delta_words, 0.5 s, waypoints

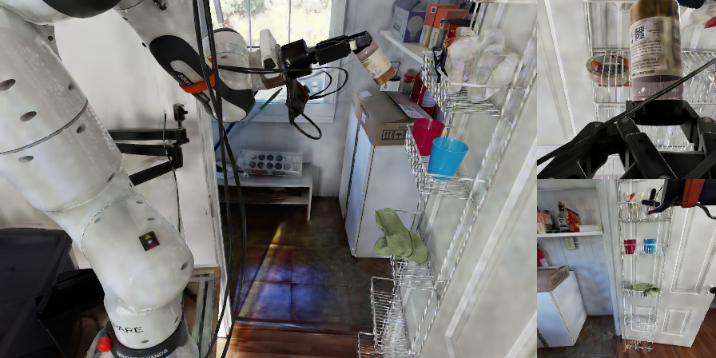R 193 122 720, 93 -32 -17, 18 3 98, 45. Camera 669, 0 54 84, 100 -1 0

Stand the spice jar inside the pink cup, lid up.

R right 69 down 79 away 130 tipaway 1 tipright 1 close 41
